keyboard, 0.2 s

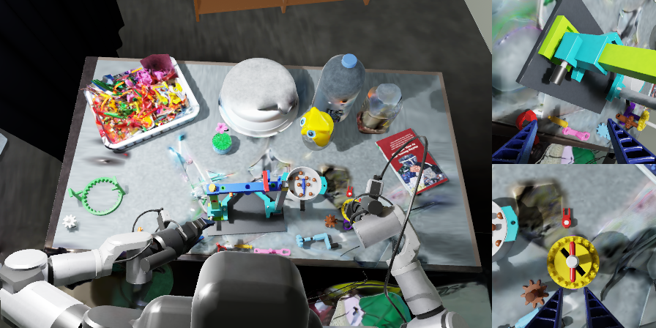R 385 1159 354, 14 87 47, 96 -1 -27, 22. L -102 1207 302, 52 72 47, 52 -70 49, 70. Camera 1326, 2 91 40, 100 -2 0

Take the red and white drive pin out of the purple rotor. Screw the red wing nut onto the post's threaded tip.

R> x1 L> f8 s4 k7 q4 l1
